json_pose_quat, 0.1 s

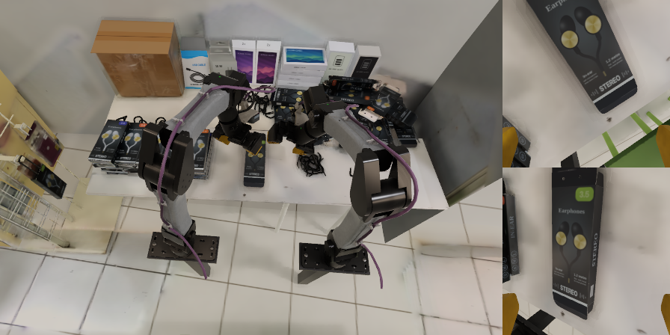R 323 -57 129, 11 52 -85, 3 -86 -52, 92. L 293 79 152, -8 -24 -97, -46 -85 25, 92. Camera -176 28 894, 47 2 -88, 7 -100 2
{"right": {"position": [0.323, -0.057, 0.129], "rotation": [0.268, -0.962, 0.001, -0.055], "gripper": 0.092}, "left": {"position": [0.293, 0.079, 0.152], "rotation": [0.128, 0.963, -0.238, -0.010], "gripper": 0.092}}

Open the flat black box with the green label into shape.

{"done": true}
